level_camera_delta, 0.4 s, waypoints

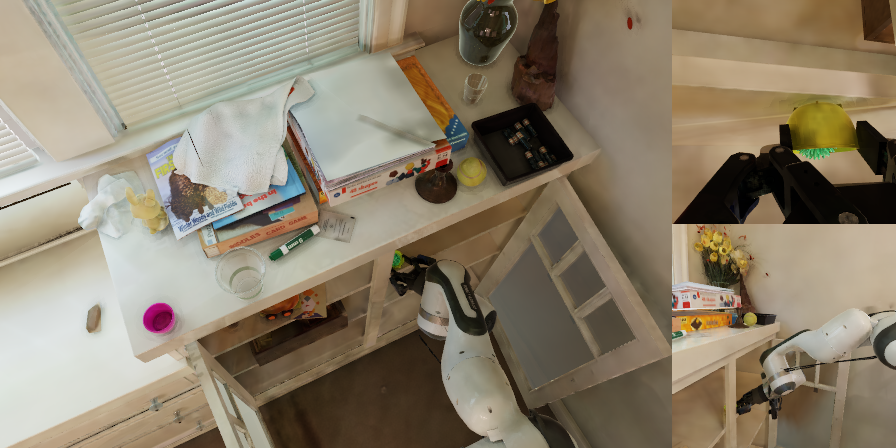R 169 1334 545, -51 55 66, -78 2 -63, 52. Camera 979, 0 89 45, 100 1 0

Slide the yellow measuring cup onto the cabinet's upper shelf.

R512498506499501502511
